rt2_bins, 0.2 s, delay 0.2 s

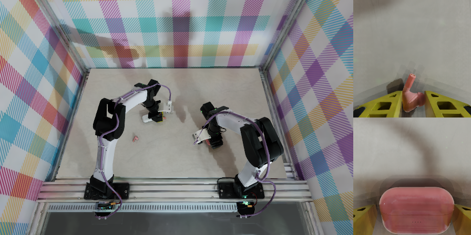R 252 -191 16, -1 0 -100, 94 34 -1, 69. L 384 72 14, -8 -34 -94, -100 0 8, 20. Camera -150 -24 942, 50 1 -87, 0 -100 -1

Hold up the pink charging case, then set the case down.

0 128 128 128 128 128 128 175 128 128 128 128 128 128 209
